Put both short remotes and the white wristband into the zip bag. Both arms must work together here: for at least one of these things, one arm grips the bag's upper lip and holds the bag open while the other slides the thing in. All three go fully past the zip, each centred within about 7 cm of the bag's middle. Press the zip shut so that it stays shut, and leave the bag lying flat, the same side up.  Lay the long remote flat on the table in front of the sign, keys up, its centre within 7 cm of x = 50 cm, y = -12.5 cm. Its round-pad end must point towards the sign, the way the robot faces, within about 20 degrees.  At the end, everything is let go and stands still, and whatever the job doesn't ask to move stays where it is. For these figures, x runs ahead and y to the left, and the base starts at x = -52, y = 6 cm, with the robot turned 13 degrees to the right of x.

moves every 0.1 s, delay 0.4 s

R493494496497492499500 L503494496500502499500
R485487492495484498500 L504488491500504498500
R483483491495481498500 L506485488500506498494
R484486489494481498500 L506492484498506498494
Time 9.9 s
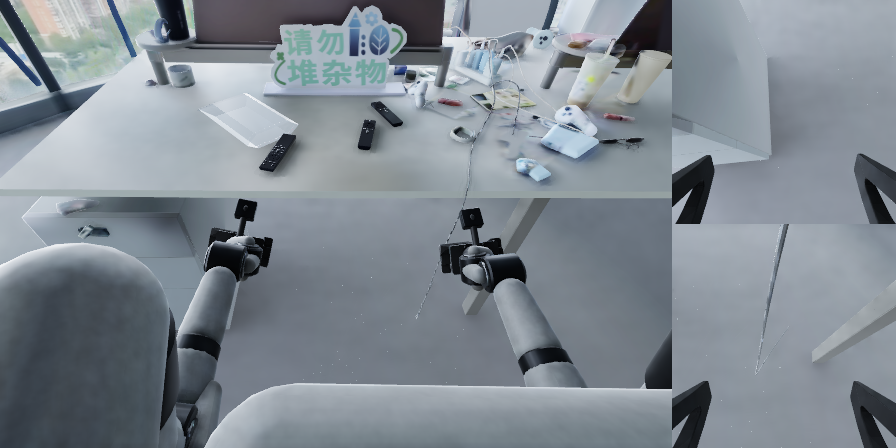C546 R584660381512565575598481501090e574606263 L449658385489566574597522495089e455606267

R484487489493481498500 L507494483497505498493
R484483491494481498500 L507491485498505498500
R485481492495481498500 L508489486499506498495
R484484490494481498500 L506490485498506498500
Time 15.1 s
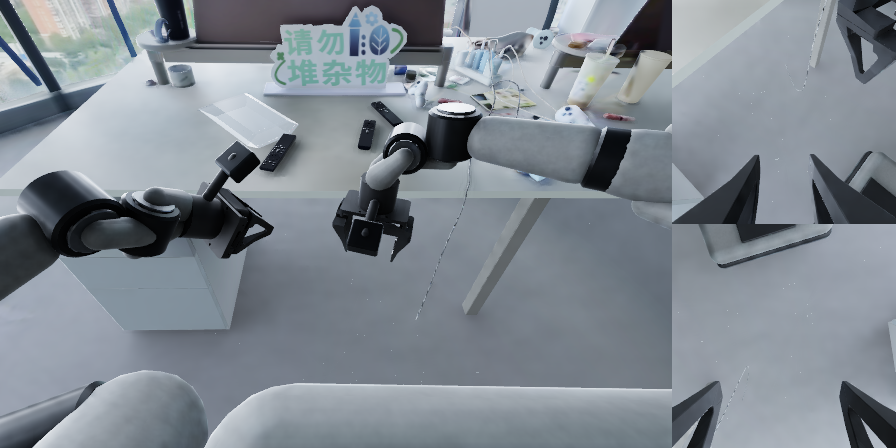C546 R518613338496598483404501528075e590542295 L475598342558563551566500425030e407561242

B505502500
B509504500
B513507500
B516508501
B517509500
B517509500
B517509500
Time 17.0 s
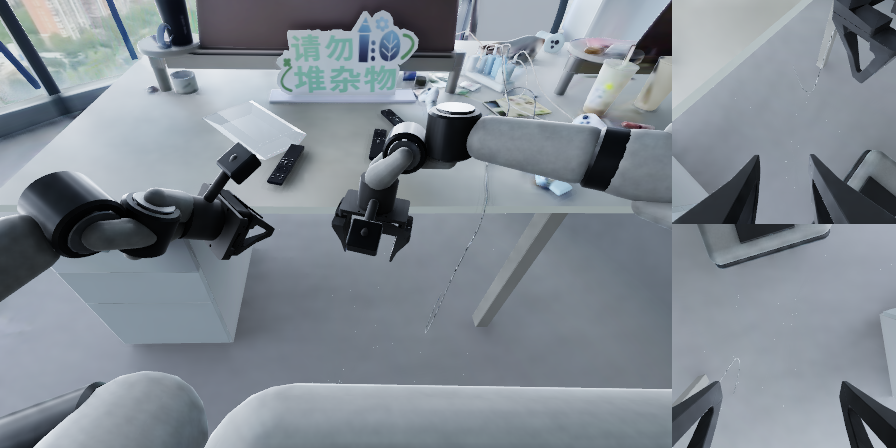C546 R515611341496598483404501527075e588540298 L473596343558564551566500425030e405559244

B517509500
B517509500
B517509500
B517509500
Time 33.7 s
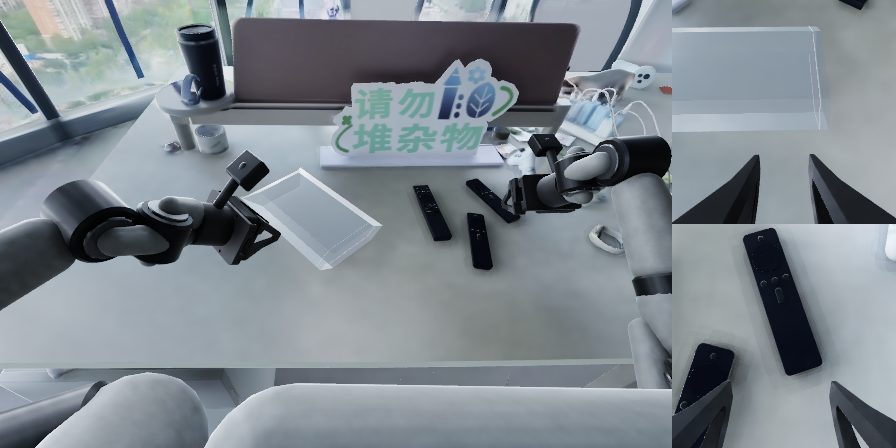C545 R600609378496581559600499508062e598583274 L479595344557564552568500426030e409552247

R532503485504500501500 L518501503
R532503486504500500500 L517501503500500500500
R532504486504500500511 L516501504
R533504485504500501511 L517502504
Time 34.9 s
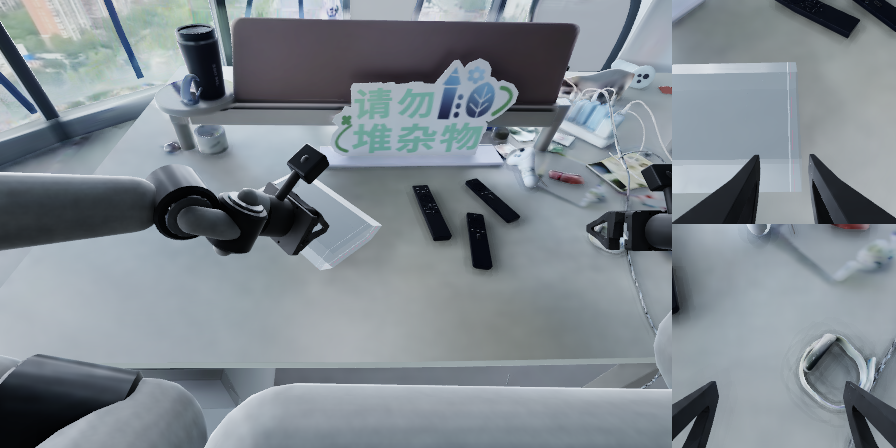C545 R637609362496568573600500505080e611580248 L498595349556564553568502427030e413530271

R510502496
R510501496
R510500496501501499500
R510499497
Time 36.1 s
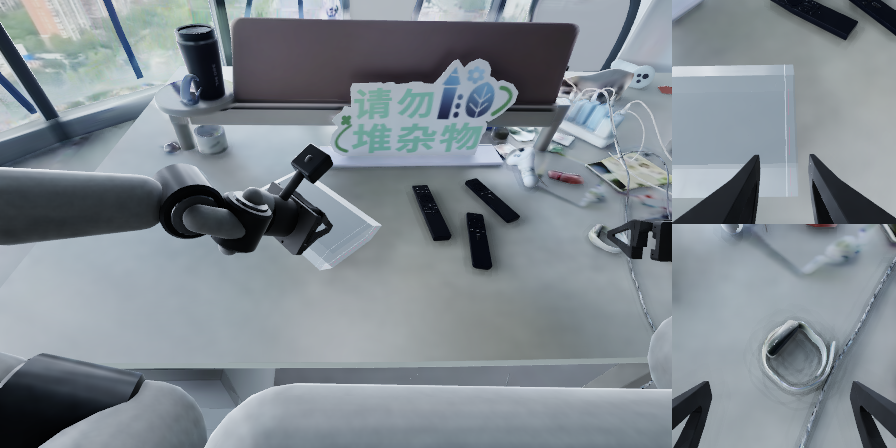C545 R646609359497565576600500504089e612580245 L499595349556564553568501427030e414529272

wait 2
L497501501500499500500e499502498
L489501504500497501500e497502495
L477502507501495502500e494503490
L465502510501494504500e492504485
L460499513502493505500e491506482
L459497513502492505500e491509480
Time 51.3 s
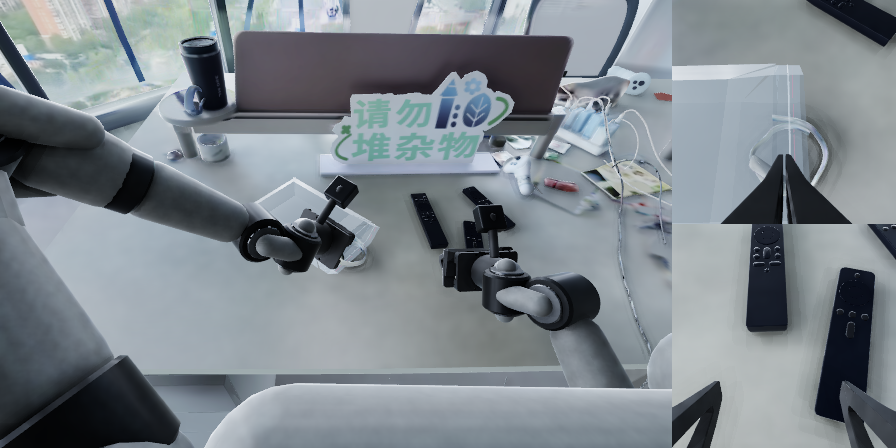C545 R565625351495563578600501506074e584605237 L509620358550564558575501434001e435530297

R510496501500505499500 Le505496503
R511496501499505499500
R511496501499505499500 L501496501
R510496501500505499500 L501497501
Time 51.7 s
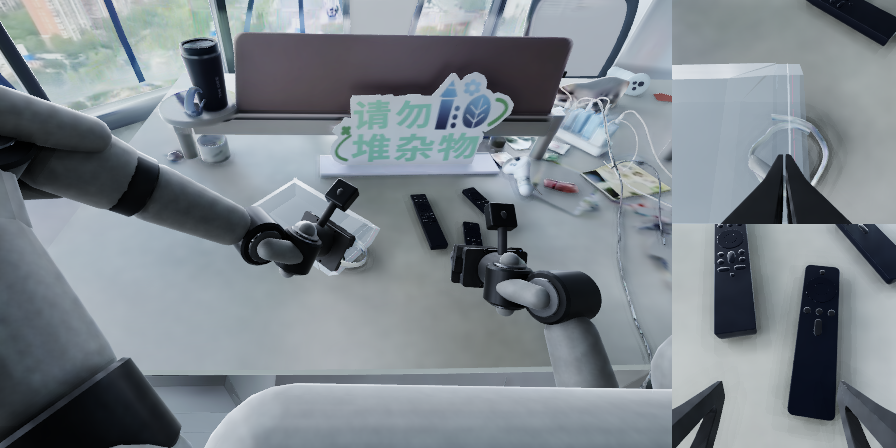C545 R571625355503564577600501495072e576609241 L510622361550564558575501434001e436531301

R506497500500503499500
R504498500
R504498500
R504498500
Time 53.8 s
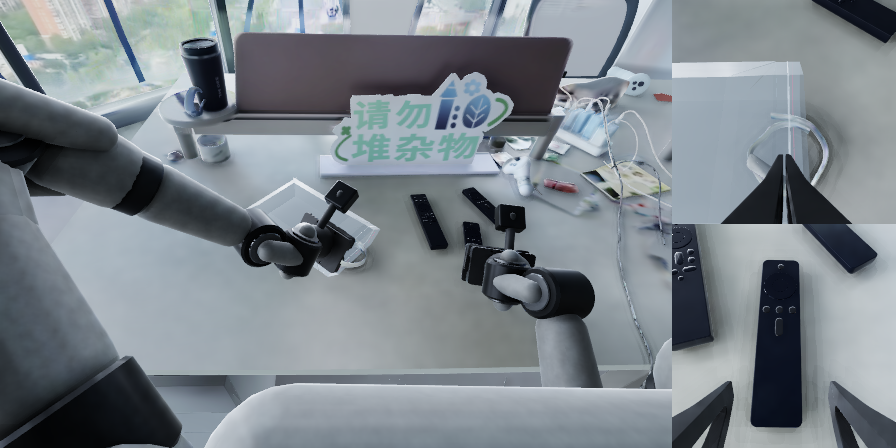C545 R578629357514565574598499482061e569611243 L510622361550564558575501434001e437530301

R497502501500499501460
R497501501501499501460
R497501501500499501464
R496501501500499501464
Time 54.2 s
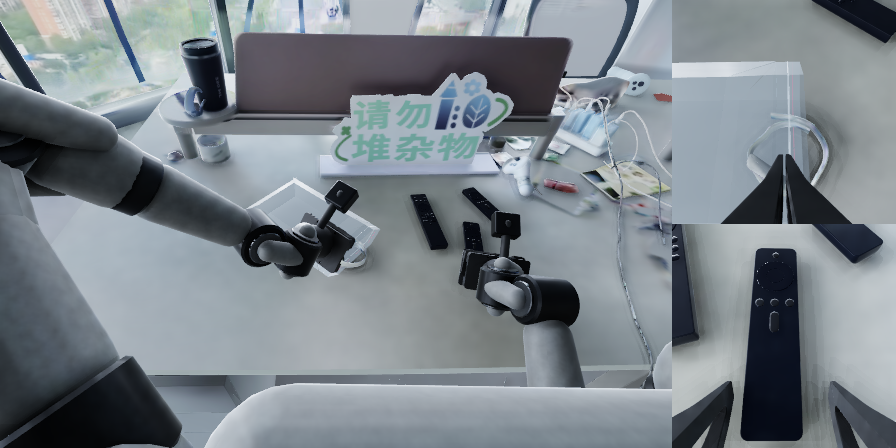C545 R578633357515565575598498482046e566611242 L510622361550564558575501434001e437530301

R496501501500499501464
R497480500
R498459500
R499466501e488500512
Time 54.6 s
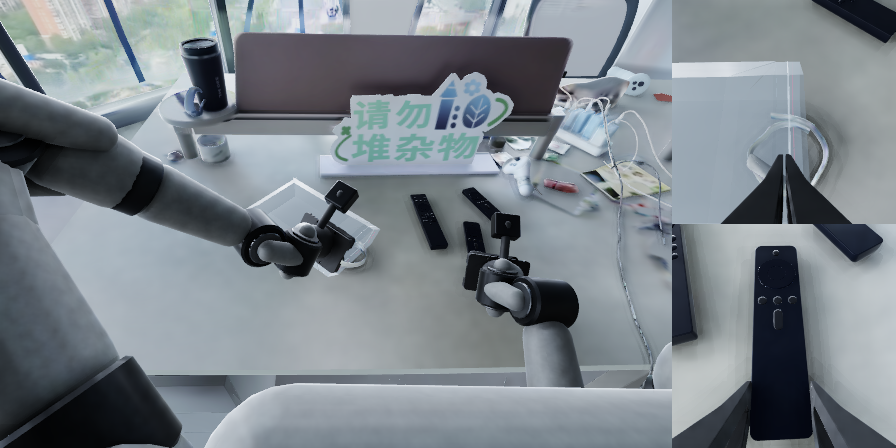C545 R578633357515564575598498482037e566611242 L510622361550564558575501434001e437530301

R504481505503502500490e490500507
R502497501
hold
hold
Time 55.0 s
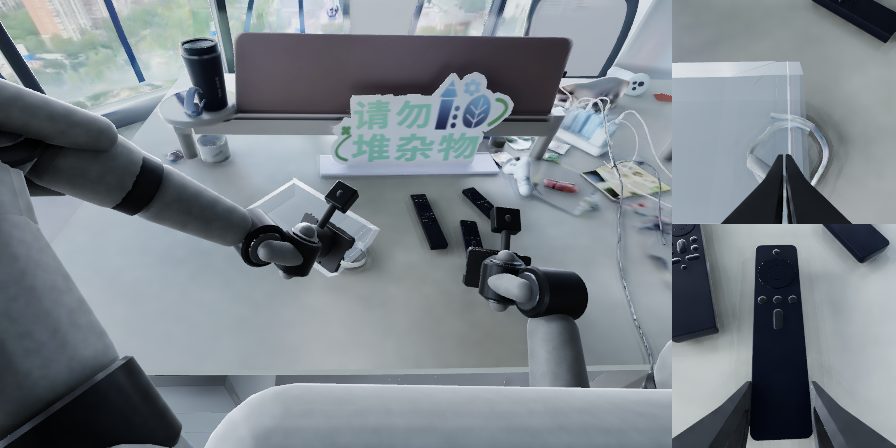C545 R576626356513566574599499484037e565611244 L510622361550564558575501434001e437530301

hold
hold
hold
hold
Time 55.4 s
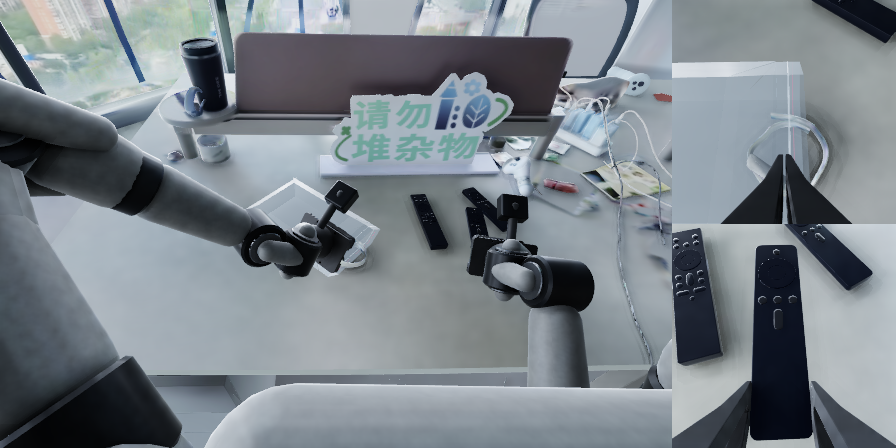C545 R577623358513564575599500483037e563612246 L510622361550564558575501434001e437530301

R490500497500492499490 L500500500
R479500495500483500490
R479500493500480498490
R481499493500480497490
R479500491500480498490
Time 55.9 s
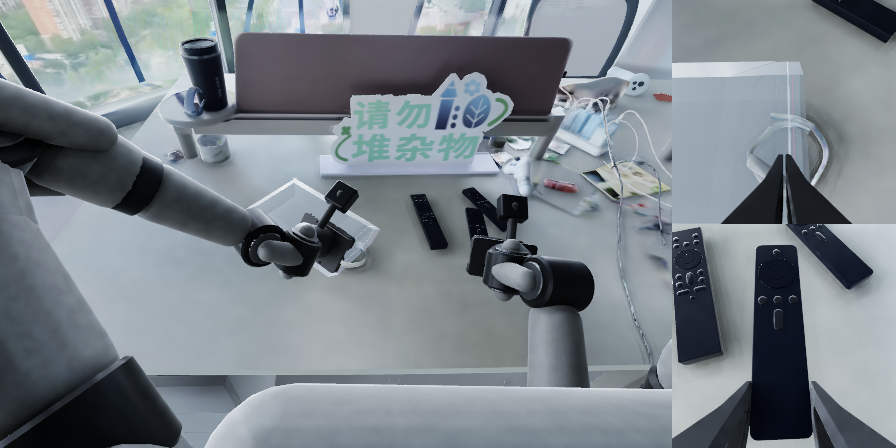C545 R574624357509565575599501487037e568610245 L510622361550564558575501434001e437530301

R478498490501480499490
R478500486501479498490
R479502484500479498490
R480504480500479498490
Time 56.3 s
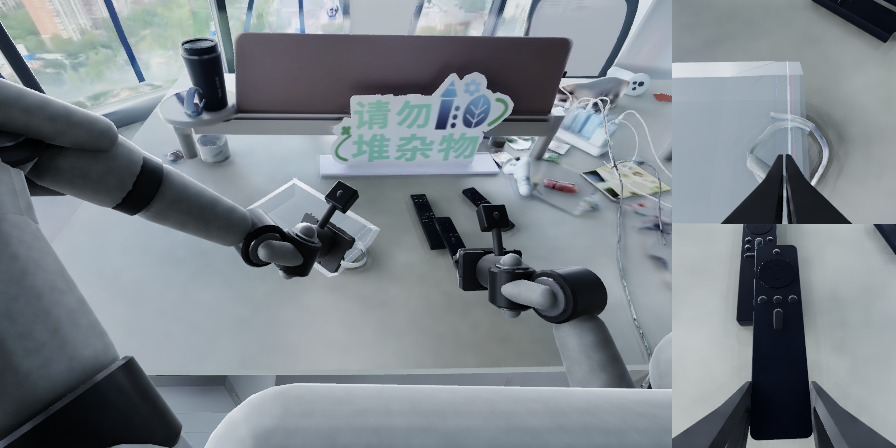C545 R565626353488566574599502515037e590602241 L510622361550564558575501434001e437530301

R479503478500478499490
R482506475499478497490
R484506474499478498490
R484506476500479498490
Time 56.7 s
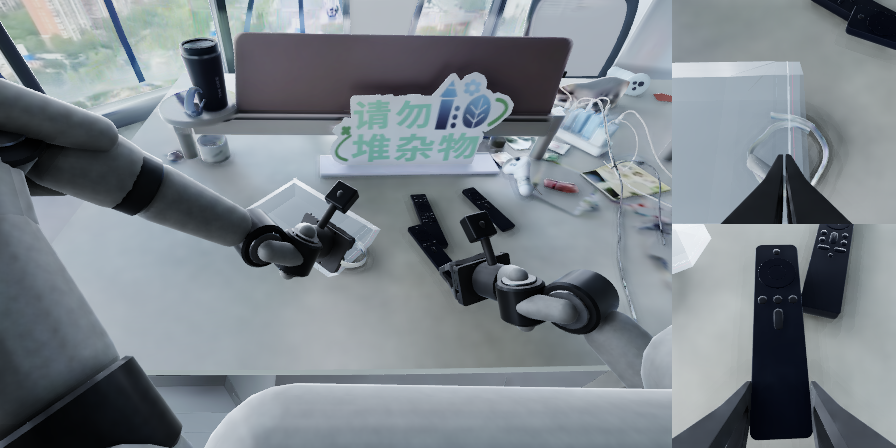C545 R557626348471565570592501538037e610586243 L510622361550564558575501434001e437530301

R484507478500480498490
R476503497500489500490
R470500514500497500490
R471495518e482531511
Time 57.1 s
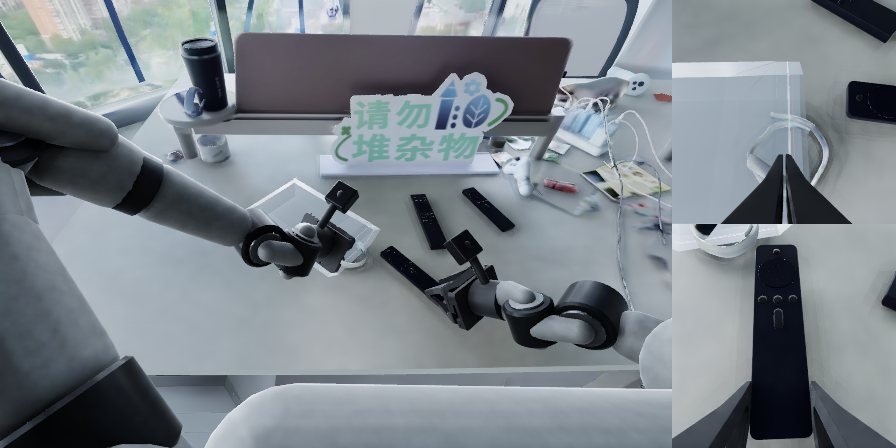C545 R549630336451567555575500567037e621567250 L510622361550564558575501434001e437530301

R474495521e484518520
R475496527
R474495525
R472494522
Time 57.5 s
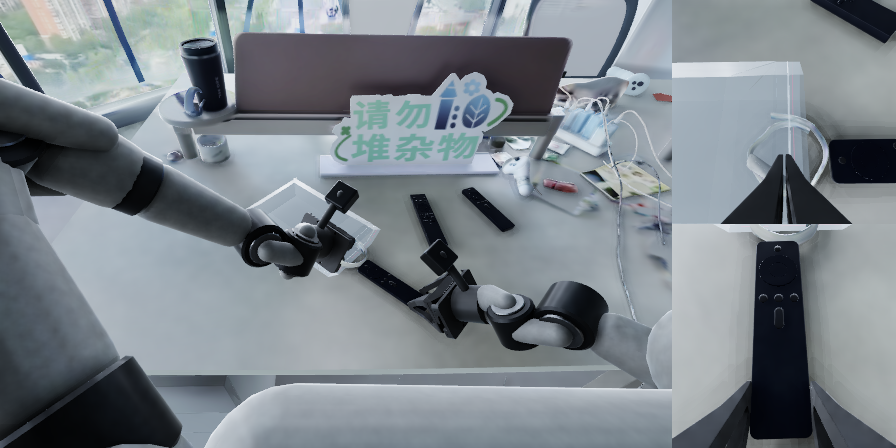C545 R538633336445568548568502574036e617574252 L510622361550564558575501434001e437530301

R470495522e478514525 L501500497
R471495521e479510524 L503503493
R472495520 L505505489498502499500
R470493521 L506507487497503499500
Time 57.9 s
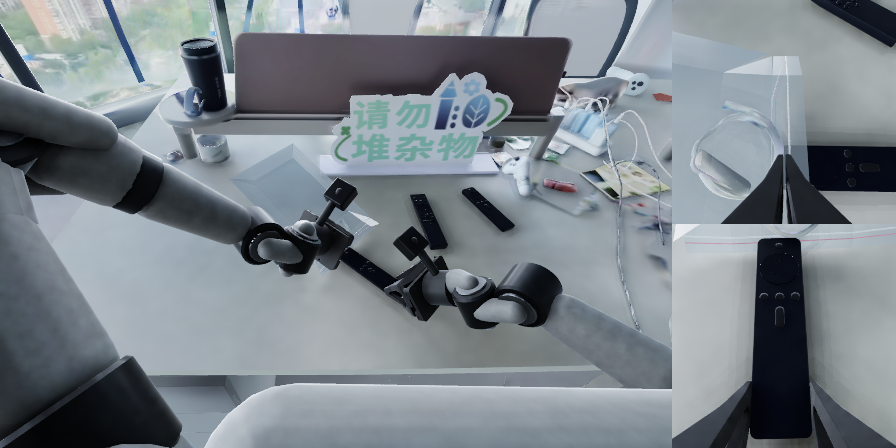C545 R530633345447569549568500573036e610582260 L509621364548563560576503436002e437530301

R479491511502499503490 L507508486496503500500
R489486502503499505490 L508507486496503500490
R495484500504499504490 L505506489497503500495
R493481502505499505490 L504504490497502500495
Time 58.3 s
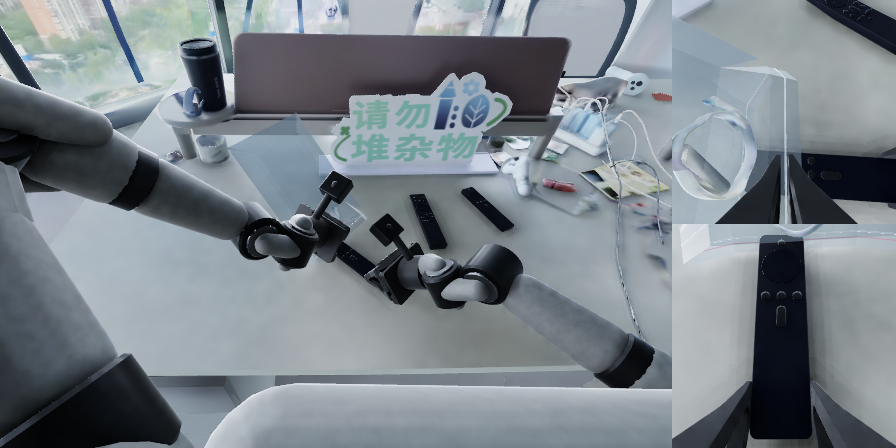C545 R520633353447569549568500573036e603586267 L508619366548562563578504437005e437530301

R487483508504499505490 L504503491497502500495
R481484514504499504490 L504502492
R479488516506499506490 L503501492
R481492515508499508490 L507500489498503499495
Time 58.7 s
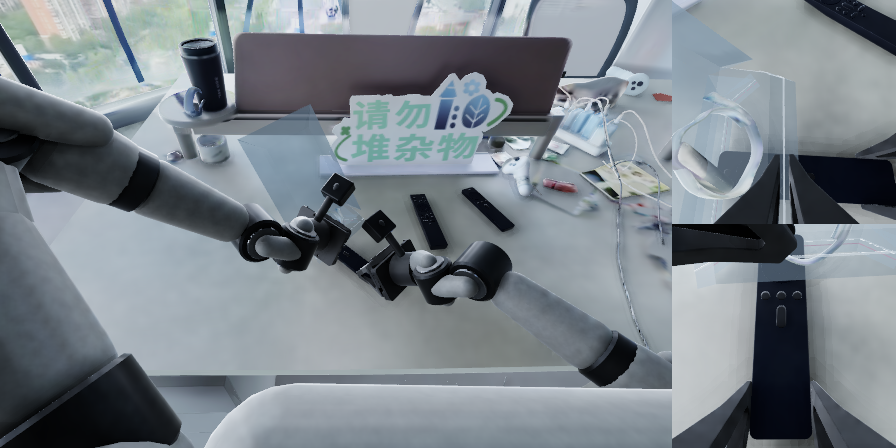C545 R519632352446567550568501573036e601587268 L509620364549562561577503436005e437529301

R484496512508499508490 L512501486497504499495
R486497509507499507490 L515501484496505498495
R489495506505499505514 L516502483496505498494
R492496503502499503514 L517504481496506498494
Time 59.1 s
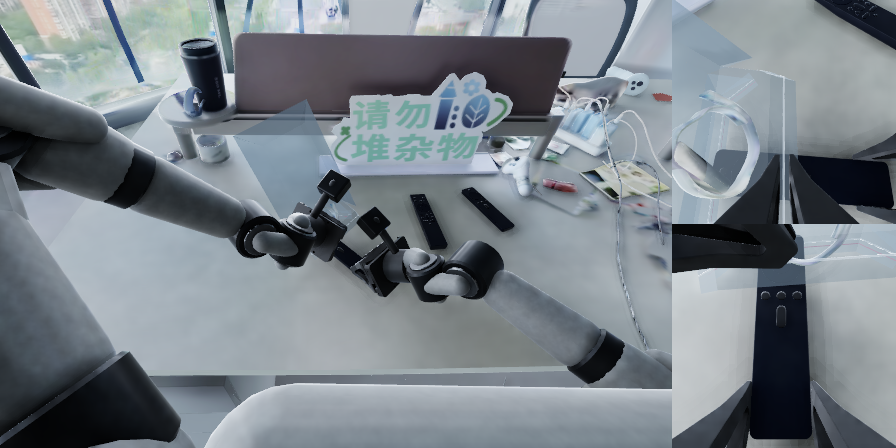C545 R515632356442563553568501573036e599589269 L505619367546563563579505438006e437529300

R494496502501499502513 L518505480496506498494
R497497500 L503503495
R498498500
R498498500
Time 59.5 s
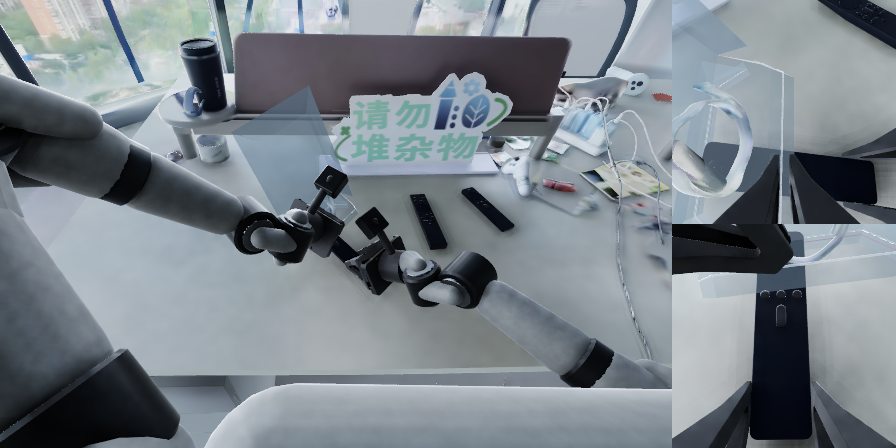C545 R512632359439556557568500573046e597591268 L509618363549563560576502435005e436528300

hold
R511497491 L500498500
R523495482 L500496500
R526497480 L501495500
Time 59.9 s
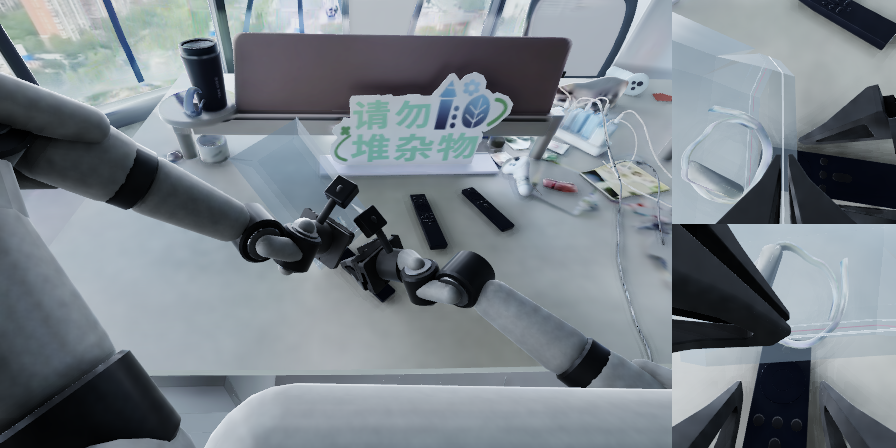C545 R512631359439555557568500573049e598590267 L510620362550564558575501434004e437528300

R526503480 L501494501
R525498481 L501493501
R529497490499502499500 L500494501
R531499498498504499500 L501495501
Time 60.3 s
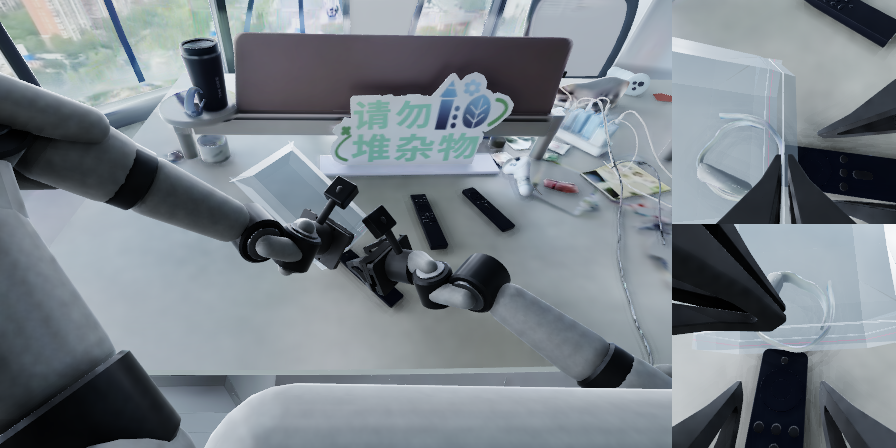C545 R516629355438554557567499574049e602588265 L510620361549565558576501434004e437528300

R534498507499505499505e517477500 L501496500
R534496511499506499505e516476503 L501496500
R537498515498506497500 L501496501
R537496518499506498500 L501496501
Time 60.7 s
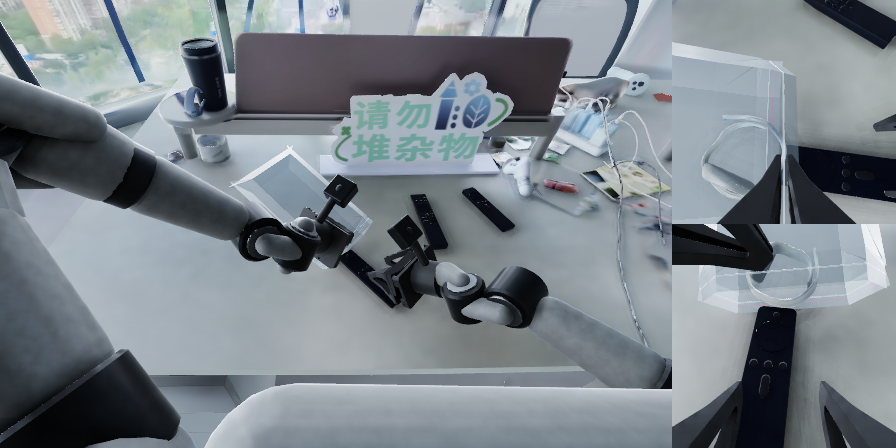C545 R528628350439555557569500573049e610581259 L509619362549565558576501435004e437528300

R535496516499506499500 L501497501
R534498514499506498500 L500498500
R533497513498506498506
R534496514498506499506
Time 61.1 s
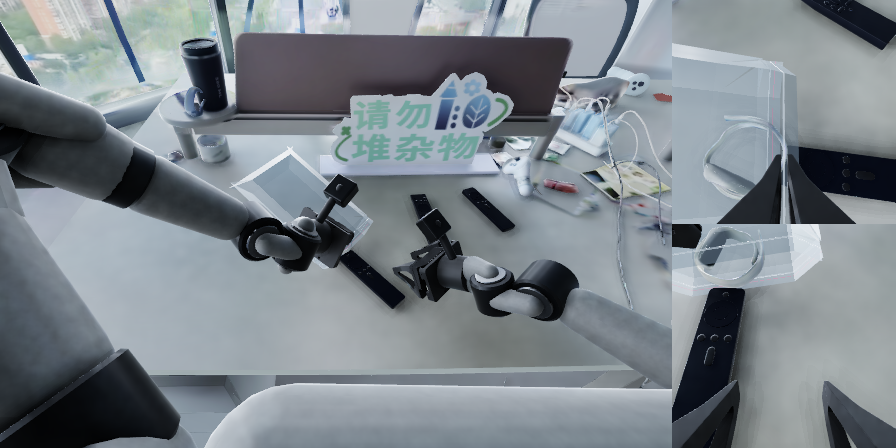C545 R541627355444557561574501567053e615574259 L510619362549564558576501435004e437528300

R534495515499505499500
R534496515499505499500
R534496515498506499500
R534496515499506499500
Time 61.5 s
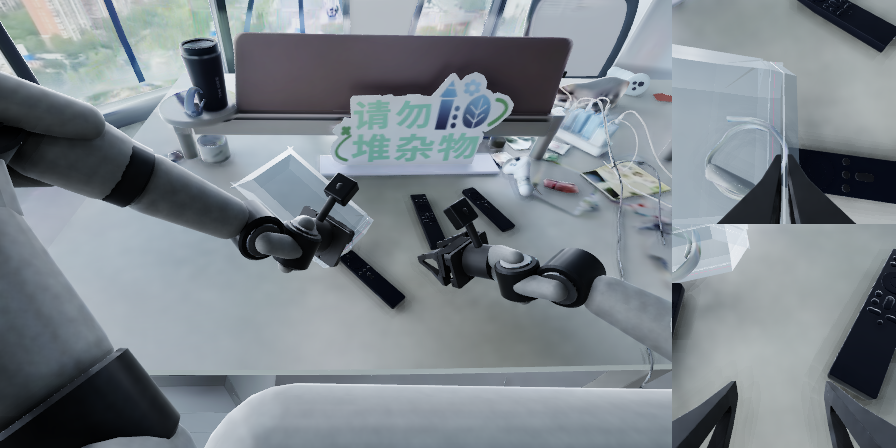C545 R554626361451559564580501560058e618570259 L510618362550564558576501435003e437528300

R534495515499505499507
R534496515498505499507
R533494515499506499500
R533494515499506499500
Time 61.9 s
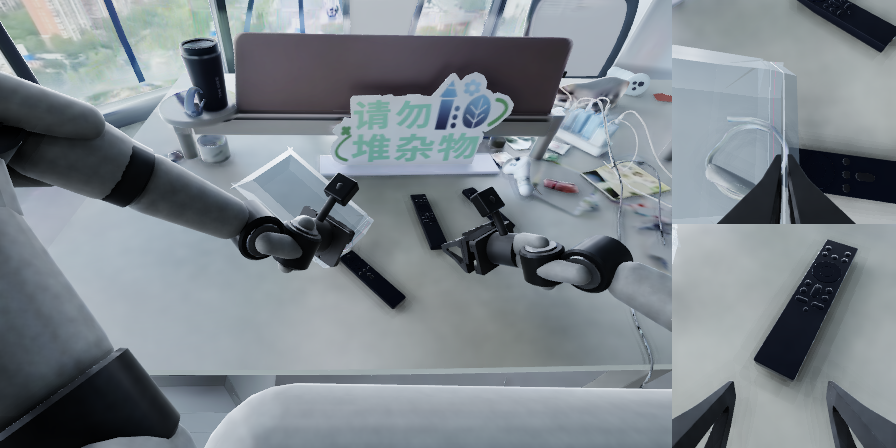C545 R566625366456560566584501555058e619566260 L510618362550564558576501435003e437528300

R534496514498505499500
R534496515498506499500
R529494514498505499505
R522495511499504500505
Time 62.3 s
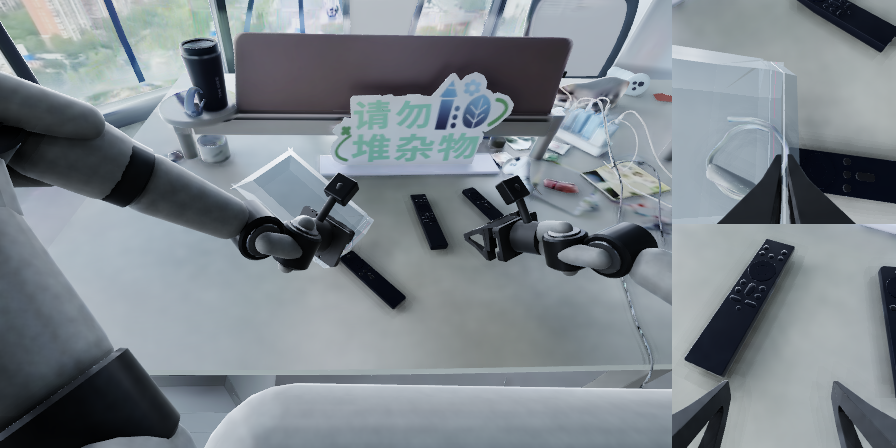C545 R579624372461561569588501548065e620564261 L510618362550564558576501435003e437528300

R520495510499504500500
R511497506
R508497505
R509497505500501500500
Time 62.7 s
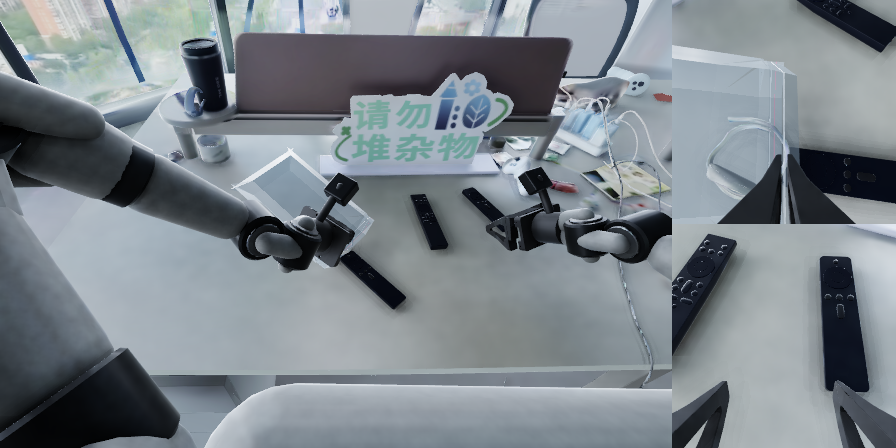C545 R594623378468564570591500541069e620563263 L510618362550564558576501435003e437528300

R512497505500503499500
R509497505
R508497504
R509498503499502499500
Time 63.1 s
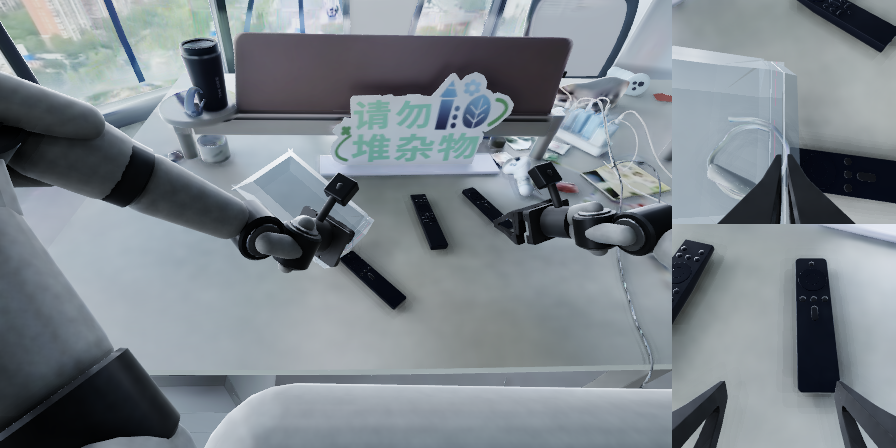C545 R598623380470564570592501539069e620563264 L510618362550564558576501435003e437528300

R509497504
R508497504
R505498502
R502498501
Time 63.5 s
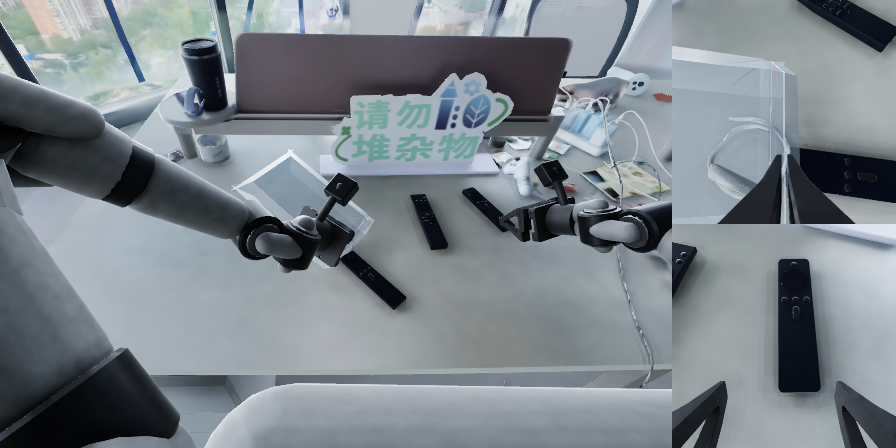C545 R601622381472565571593501537069e619563265 L510618362550564558576501435003e437528300

R501498501
R502498500
hold
hold
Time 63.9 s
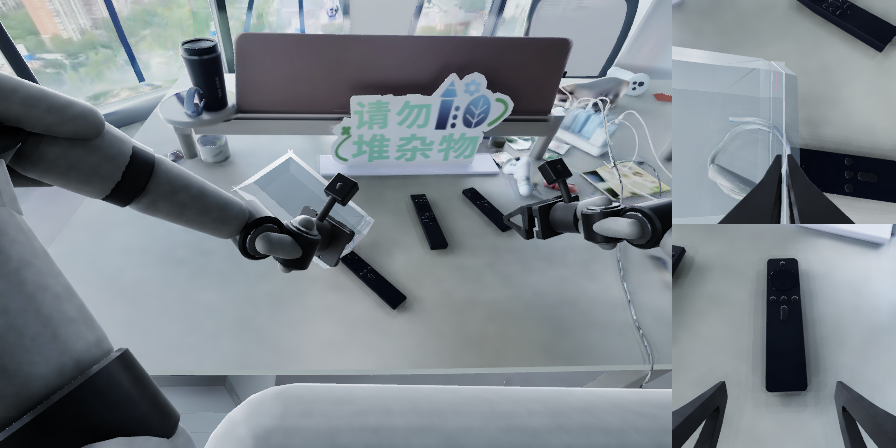C545 R603622382472565571593500536069e619563266 L510618362550564558576501435003e437528300

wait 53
R487499492500499500500
R474499484500497500500
R470498481500496500500
R474503479499496500500
R474500480500497500500
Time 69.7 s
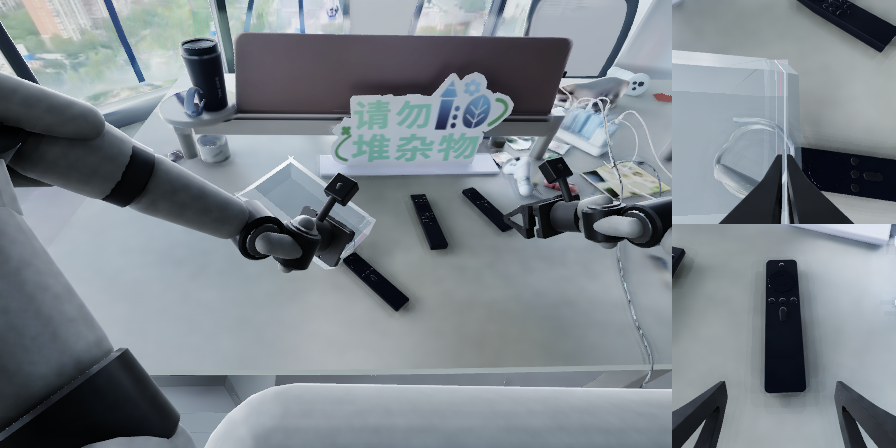C545 R602621382472565571593500537069e620562265 L510618362550564558576501435003e437528300

R472499481501497500500
R472500480500496500500
R472501479500496500500
R473499481501497500500
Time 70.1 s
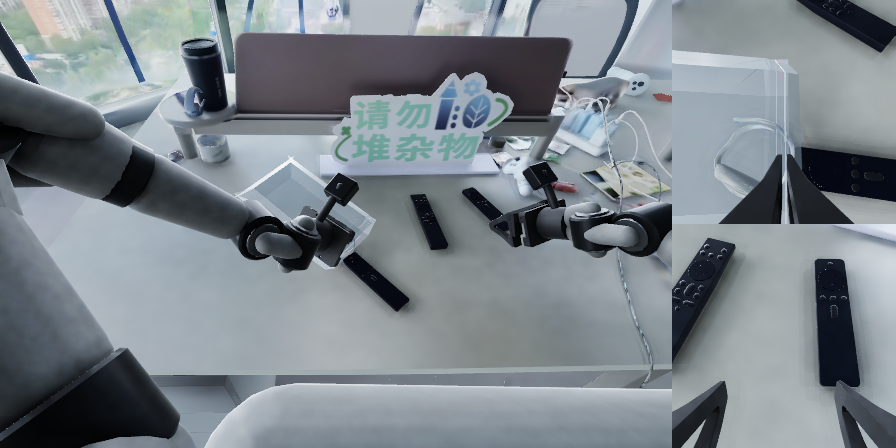C545 R591620375468565569591500542069e621560262 L510618362550564558576501435003e437528300

R471502480500497500500
R470502479499496500500
R471501481500496500500
R472502482500497500500
